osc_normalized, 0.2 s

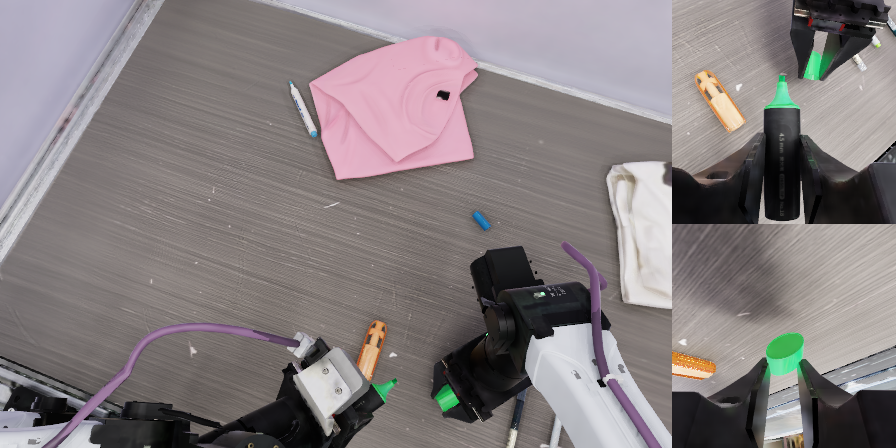R 211 -141 48, -21 1 -98, -65 -75 13, 23. L 163 -33 128, 64 -62 -45, -57 -78 26, 26. Camera 148 -16 740, 32 12 -94, 34 -94 -1

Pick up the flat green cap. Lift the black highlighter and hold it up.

[0.001, 0.001, -0.071, 0.008, -0.004, 0.000, 1.00, 0.000, -0.004, 0.012, 0.004, 0.140, -0.007, 1.00]
